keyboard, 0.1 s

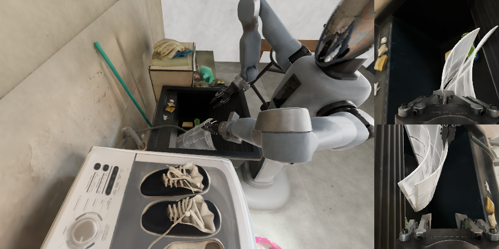R 174 728 738, -73 60 -32, -66 -74 13, 41. L 93 753 562, -49 68 54, 74 65 -16, 6. Camera 1015, 0 79 62, 100 0 0

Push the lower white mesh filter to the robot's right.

R> x1 L> d1 r6 x6
